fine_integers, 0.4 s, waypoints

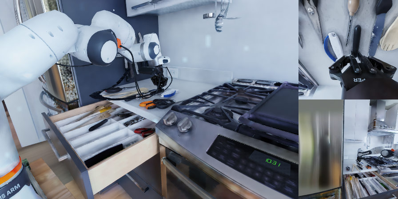R 815 172 18, 18 -3 -98, 7 100 -2, 23. Camera 50 -499 318, 66 67 -34, 70 -71 -6
81489,17170,1776,1034,29545,-403,2303

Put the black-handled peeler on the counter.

81979,17674,1989,1095,29305,-675,3409
